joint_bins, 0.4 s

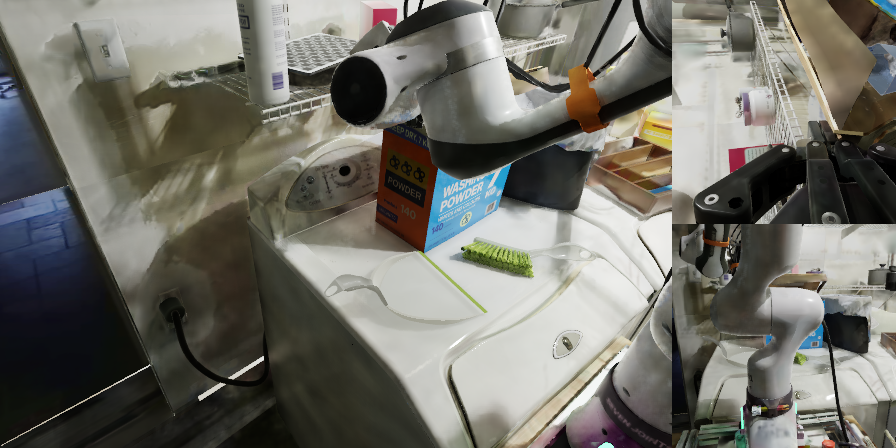R joints 1 -22 25 -141 -73 105 28, 487 -21 354, 46 -86 -23, -12 19 -97, 0. Camera 9 529 559, 66 -47 -58, -58 -81 0

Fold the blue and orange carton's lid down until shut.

129 128 128 124 128 129 131 0
